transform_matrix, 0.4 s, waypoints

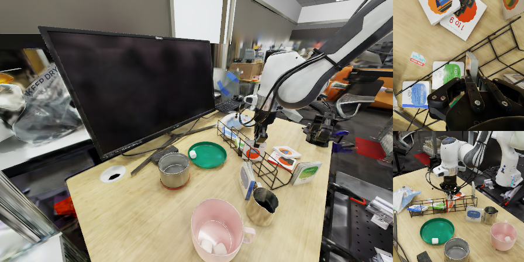R 493 -20 95, -1 -1 -100, -50 87 -1, 14. Camera 356 515 444, 58 -63 -51, -73 -68 1
matrix: -0.865 -0.502 -0.006 0.493 -0.501 0.865 -0.013 -0.020 0.012 -0.008 -1.000 0.095; gripper: 0.014

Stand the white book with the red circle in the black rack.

matrix: -0.865 -0.502 -0.006 0.492 -0.502 0.865 -0.010 -0.019 0.010 -0.006 -1.000 0.096; gripper: 0.000
